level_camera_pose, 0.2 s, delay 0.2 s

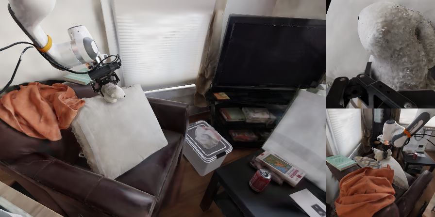R -289 376 746, 24 96 16, -79 28 -54, 89. Camera 762, 2 54 84, 100 -4 0
R428594436524596516421528446089

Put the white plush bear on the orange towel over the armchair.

R429596439524595518422530446089
